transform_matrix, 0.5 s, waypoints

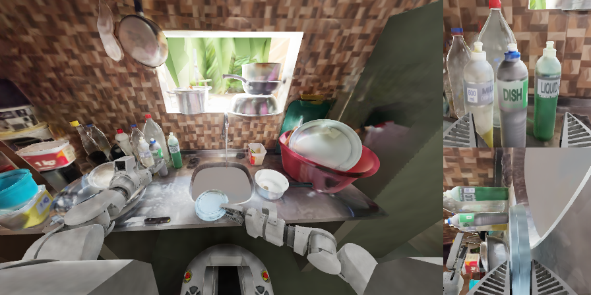R 214 20 176, 51 83 -23, -12 -19 -97, 23. L 375 377 308, 97 12 -23, 12 -99 -1, 104. Base. Camera -117 27 678, 86 0 -50, 0 -100 0
right matrix: 0.852 -0.121 0.510 0.214 -0.524 -0.191 0.830 0.020 -0.003 -0.974 -0.226 0.176; gripper: 0.023
left matrix: 0.226 0.122 0.966 0.375 0.022 -0.993 0.120 0.377 0.974 -0.006 -0.227 0.308; gripper: 0.104
base: 0.000 0.000 0.000

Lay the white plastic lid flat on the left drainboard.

right matrix: 0.926 -0.107 0.361 0.315 -0.377 -0.247 0.893 0.183 -0.007 -0.963 -0.269 0.183; gripper: 0.001
left matrix: 0.226 0.123 0.966 0.375 0.021 -0.992 0.121 0.377 0.974 -0.007 -0.227 0.308
